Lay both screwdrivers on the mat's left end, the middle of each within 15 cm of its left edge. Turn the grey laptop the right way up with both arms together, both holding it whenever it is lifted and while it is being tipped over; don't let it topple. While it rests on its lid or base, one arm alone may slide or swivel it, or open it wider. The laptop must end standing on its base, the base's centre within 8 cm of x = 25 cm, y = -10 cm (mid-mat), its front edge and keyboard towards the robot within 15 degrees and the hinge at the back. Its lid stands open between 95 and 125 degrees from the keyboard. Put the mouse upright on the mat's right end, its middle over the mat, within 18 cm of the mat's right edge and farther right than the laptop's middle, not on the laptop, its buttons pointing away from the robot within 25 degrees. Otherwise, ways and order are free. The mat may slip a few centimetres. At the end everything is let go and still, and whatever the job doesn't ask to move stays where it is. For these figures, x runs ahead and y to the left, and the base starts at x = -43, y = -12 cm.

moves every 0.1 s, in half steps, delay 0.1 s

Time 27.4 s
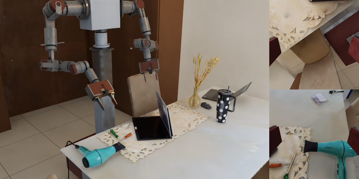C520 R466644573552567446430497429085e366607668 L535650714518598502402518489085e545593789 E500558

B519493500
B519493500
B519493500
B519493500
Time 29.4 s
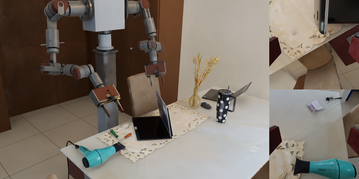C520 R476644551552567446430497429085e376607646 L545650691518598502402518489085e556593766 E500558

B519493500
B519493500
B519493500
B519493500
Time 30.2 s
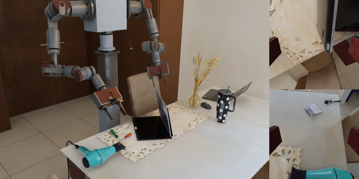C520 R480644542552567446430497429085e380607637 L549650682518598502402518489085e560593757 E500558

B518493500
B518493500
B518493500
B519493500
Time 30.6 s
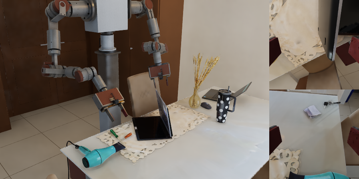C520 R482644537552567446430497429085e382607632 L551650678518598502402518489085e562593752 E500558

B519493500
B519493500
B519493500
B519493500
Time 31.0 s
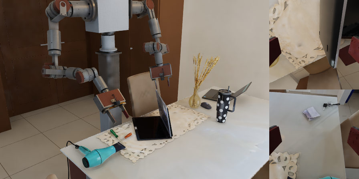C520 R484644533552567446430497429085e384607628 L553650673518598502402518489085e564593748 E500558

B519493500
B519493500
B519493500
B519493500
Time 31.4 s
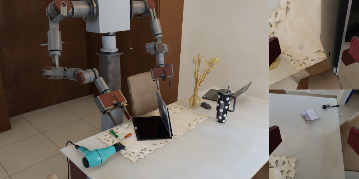C520 R486644528552567446430497429085e386607623 L556650669518598502402518489085e566593743 E500558

B519493500
B519492500
B519492500
B519492500
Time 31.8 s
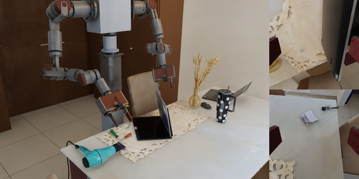C520 R488644524552567446430497429085e388607619 L558650664518598502402518489085e568593739 E500558

B514494500
B509496500
B505498500
hold
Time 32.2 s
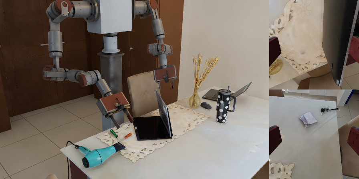C520 R490644520552567446430497429085e390607615 L559650661518598502402518489085e569593735 E500558

hold
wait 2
L473506482499498501500e477504483
L426516450e433506452
L417514445500498500500e426502445
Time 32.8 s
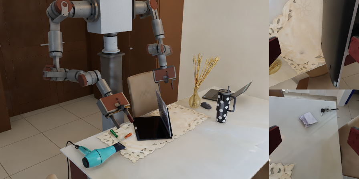C520 R490644520552567446430497429085e390607615 L556651658518598502403518487085e567593733 E500558

L454504472e461498471
L490498493
hold
hold
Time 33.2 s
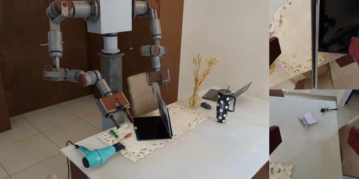C520 R490644520552567446430497429085e390607615 L546652652518598501402518487085e558594727 E500558

hold
L501512501500500500495
L504524501500500500495
L504528501500500500491e469518512
L504526501500500500491e459520513
L503526500500498500491
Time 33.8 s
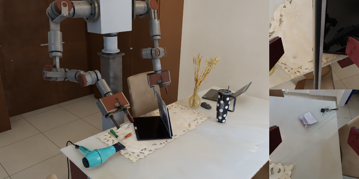C520 R490644520552567446430497429085e390607615 L548657653518598502403518487076e556595729 E500558

L501520501500500500491
L503520500500500500491
L506524500500500500491e476510507
L504526501500500500491e472512509
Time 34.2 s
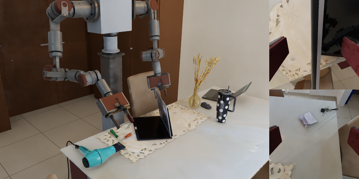C520 R490644520552567446430497429085e390607615 L549662652518598502403518487063e553597730 E500558

L501528501500500500491
L504526501500500500491
L504526501500500500491
L503522500500500500491
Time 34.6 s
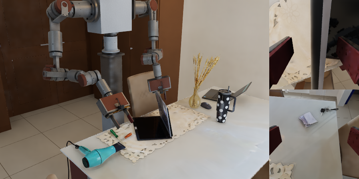C520 R490644520552567446430497429085e390607615 L549668652518598502403518486051e550599732 E500558

L503510500500500500491e487504502
L501502501500500500491e487504502
L499500501500500500491
L500500500500500500491
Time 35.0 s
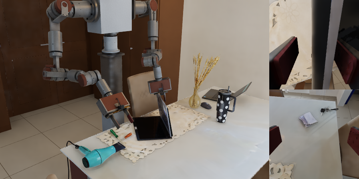C520 R490644520552567446430497429085e390607615 L550670653518598502403518486038e548599732 E500558

L500500500500500500491
L500500500500500500491
L500500500500500500491
L500500500500500500491
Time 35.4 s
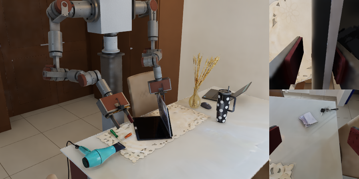C520 R490644520552567446430497429085e390607615 L550670653518598502403518486026e548599732 E500558

L500500500500500500491
L500500500500500500491
L500500500500500500492
L500498500500500500493
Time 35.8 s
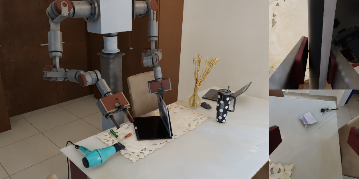C520 R490644520552567446430497429085e390607615 L550670653518598502403518486015e548599732 E500558

L500500500500500500494
L500500500500500500495
L500500500500500500495
L510498504500482500506
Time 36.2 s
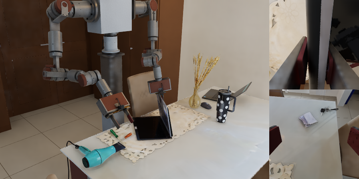C520 R490644520552567446430497429085e390607615 L550670653518598502403518487014e548599732 E500558

L519496510500466500500
L520498511500462500500
L521500510500464500500
L519498507500462500500
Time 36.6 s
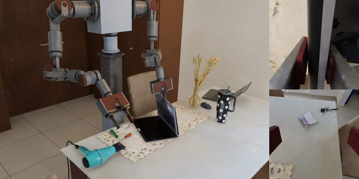C520 R490644520552567446430497429085e390607615 L554670655517598506408518465014e547599732 E500558

L517498508500462500500e515492493
L517500508500462500500e523492494
L520498505500464500500
L517498505500464500500
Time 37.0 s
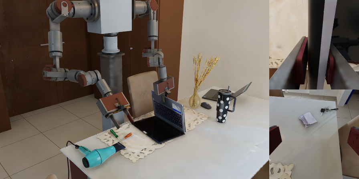C520 R490644520552567446430497429085e390607615 L557670656514598510422518440015e548598730 E500558

L517500505500462500500
L514500503500462500500e522490491
L511498503500462500500e530488492
L516498501500462500500
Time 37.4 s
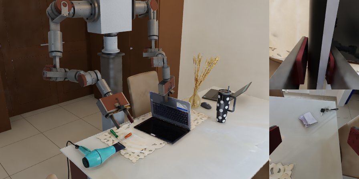C520 R490644520552567446429497429085e390607615 L561670658510598515443518420015e549597728 E500558

L511500500499462501500
L510498498500464500500
L508498497500462500500e520488491
L506498494500462500500e525486491
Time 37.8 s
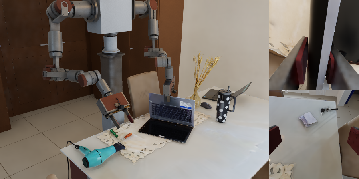C520 R490644520552567446429497429085e390607615 L563670658505598517469518407015e550595726 E500558

L507500496500464500500
L506498491500462500500
L503498491500462500500
L500498489500462500500e520488491
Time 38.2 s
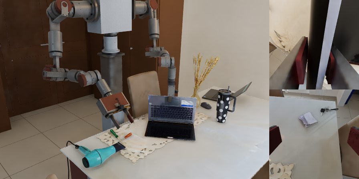C520 R490644520552567446429497429085e390607615 L565670657501598518496518402016e552593724 E500558

L498498487500462500500e525486491
L501498487499464501500
L500500486500462500500
L497500486500464500500
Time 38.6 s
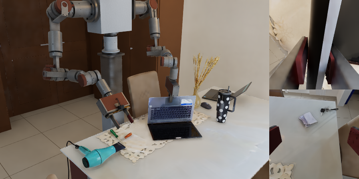C520 R490644520552567446429497429085e390607615 L565670655495598518525518405016e555591722 E500558

L494498486500468500506e515490495
L496498490500478500500e525490500
L500498492500482500500
L498500490500478500500
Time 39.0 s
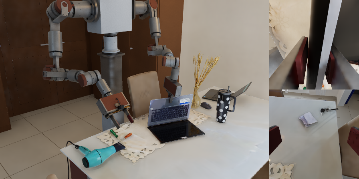C520 R490644520552567446429497429085e390607615 L564670652491598516545519413016e556589720 E500558

L497500489499480499500
L497498492499484499500e521494501
L496498493500486500500e527490501
L500500494500488500500
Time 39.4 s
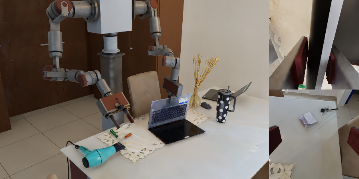C520 R490644520552567446430497429085e390607615 L563670650489598515557518420016e557588719 E500558

L498500493500486500500
L498500493500486500500
L498498493500488500500e520492500
L497498492500488500500e524490501
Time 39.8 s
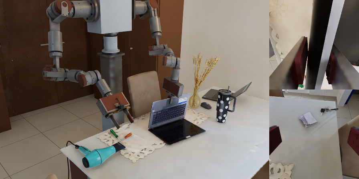C520 R490644520552567446430497429085e390607615 L563670649488598514564518426016e559587719 E500558

L500500497500494500500
L499498496499494501500
L497498494500490500500
L497500494500488500500
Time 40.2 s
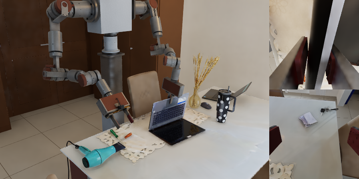C520 R490644520552567446430497429085e390607615 L563670648487598513568518429016e561586719 E500558

L497500494500490500500e520492502
L497500494500490500500e524490501
L501498496500490500500
L500498494500488500500
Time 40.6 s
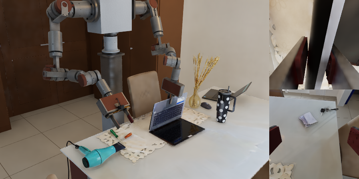C520 R490644520552567446430497429085e390607615 L562670647486598512574518435017e563585719 E500558

L498500493500490500500
hold
Le511498503
Le511498505
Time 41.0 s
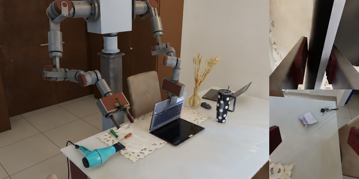C520 R490644520552567446430497429085e390607615 L562670646486598512577518439017e563585718 E500558

hold
hold
hold
R513504510501496501500e504500499
R550512540507486501500e518498493
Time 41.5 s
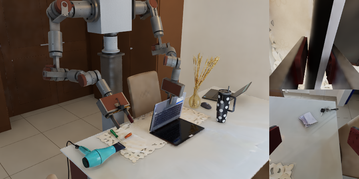C520 R490644520552567446430497429085e391607614 L562670646485598511577518439017e564584718 E500558

R596520582511472503500e537494488
R634524623514458503500e553492485
R656526661517446505500e568486479
R659520689519438507500e579480473
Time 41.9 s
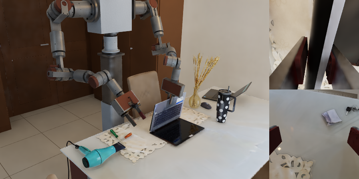C520 R512650541561572467449503414085e399605612 L562670646485598511577519439017e564584718 E500558

R648512709517430508500e587472470
R623508716512426511500e591466469
R591508708509426514500e591458469
R560504686506426514500e593450467
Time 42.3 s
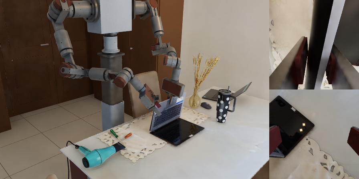C520 R541654586560579509500512401085e417599605 L562670646485598511577519439017e564584718 E500558

R531500652503430514500e587446467
R511500619502436516500e584442470
R497498581497444514500e576440473
R490494548496454513500e565442476
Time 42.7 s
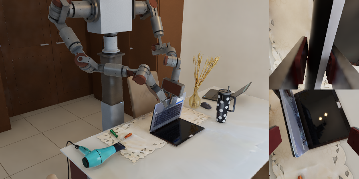C520 R546655617538585537547517413085e435588599 L562670646485598511577519439017e564584718 E500558

R489492523496462510500e553448482
R490490507494470509500e545454485
R493488499496480507500e531466491
R497492497497490503500e517480494
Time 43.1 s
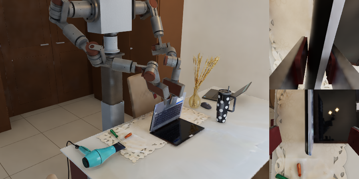C520 R543654621521588542567519428085e446578595 L562670646485598511577519439017e564584718 E500558

Re504494496
hold
hold
hold
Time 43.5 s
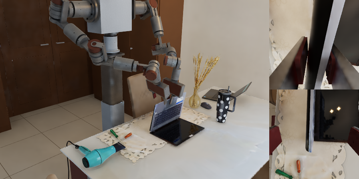C520 R543654621518589542569519430085e448576595 L562670646485598511577519439017e564584718 E500558

hold
R500500500500500500495 L500498500500500500526
R500500500500500500495 L500498500500500500526
R500500500500500500491 L500500500500502500511
R500500500500500500491
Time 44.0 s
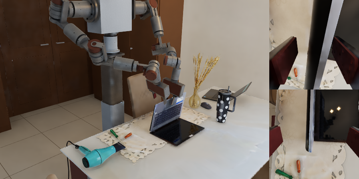C520 R543654621518589542569519430079e448576595 L562669646485598511578518440042e564584718 E500558

R500500500500500500491
R500500500500500500491
R500500500500500500491
R500500500500500500491
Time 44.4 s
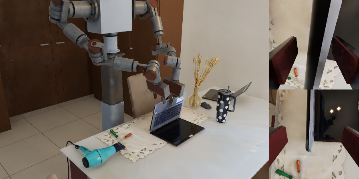C520 R543654621518589542569519430067e448576595 L562669646485598511577518439042e564584718 E500558

R500500500500500500494
hold
hold
hold
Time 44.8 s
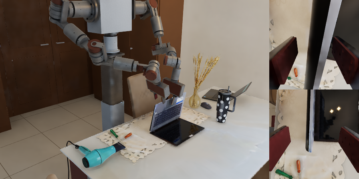C520 R543654621518589542569519430061e448576595 L562669646485598511577518439042e565584719 E500558

hold
R500504503500500500495 L509500508497500503500
R500510506500500500495 L516500518494500506500
R502510507500500500494 L520498519493500504500
R502510507500500500495e503512528 L520500522496502504500
R502512507e503514531 L519500521496502504500
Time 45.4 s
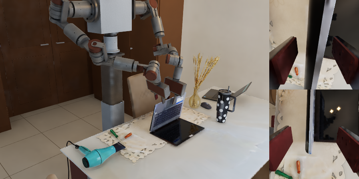C520 R543654622519589542569518430055e448576596 L565669648483598507576518437042e568587724 E500558

R500512511 L520498519496500504500e530504532
R502510507 L520500519496500504500e530502532
R502510507 L524500521494502506500
R500508506 L513500515
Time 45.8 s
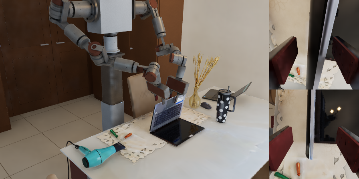C520 R543657623519589542569519430054e449578600 L569669652479598504574518436042e573588730 E500558

R501508504500500500495 L513500515497500503500
R500510506500502500495 L517500517496500504500
R502510507500502500494 L520498519496500504500
R500512506501500501495e505506518 L520500522496500504500
